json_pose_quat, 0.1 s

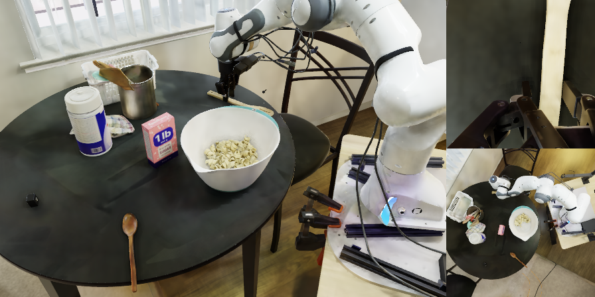R 586 -436 17, -4 1 -100, 27 96 0, 39. Camera 185 801 839, 25 -72 -64, -95 -32 0
{"arm": {"position": [0.586, -0.436, 0.017], "rotation": [0.021, -0.136, -0.991, -0.002], "gripper": 0.039}}

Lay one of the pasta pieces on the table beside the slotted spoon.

{"arm": {"position": [0.574, -0.419, 0.062], "rotation": [0.020, -0.167, -0.986, 0.001], "gripper": 0.040}}
